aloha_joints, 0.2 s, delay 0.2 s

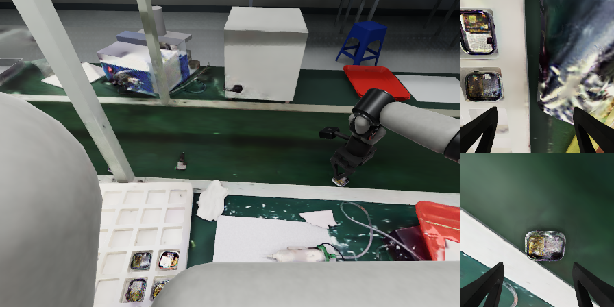R joints -39 47 -44 -94 15 77 -43, 495 -285 51, -1 1 -100, 61 -80 -2, 63. L joints -55 91 -84 -86 -106 -41 18, 243 523 77, 0 0 -100, -3 100 0, 69. Torso joints 600. Base. Camera 63 60 580, 69 0 -72, -1 -100 0
[-0.956, 1.581, -1.470, -1.494, -1.850, -0.707, 0.310, 0.77, -0.685, 0.814, -0.760, -1.642, 0.266, 1.351, -0.745, 0.70, 0.600, 0.000, 0.000, 0.000]

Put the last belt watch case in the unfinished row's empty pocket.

[-0.956, 1.581, -1.470, -1.494, -1.850, -0.707, 0.310, 0.78, -0.705, 0.812, -0.791, -1.610, 0.320, 1.328, -0.699, 0.71, 0.600, 0.000, 0.000, 0.000]
